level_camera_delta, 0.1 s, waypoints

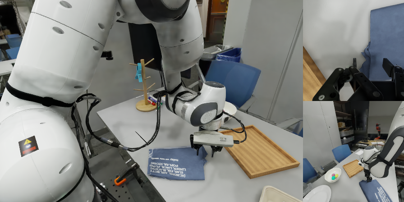R 202 588 518, 0 100 0, -97 0 23, 59. Camera 631, -3 50 87, 100 7 0

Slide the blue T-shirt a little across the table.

R498508499501501500501
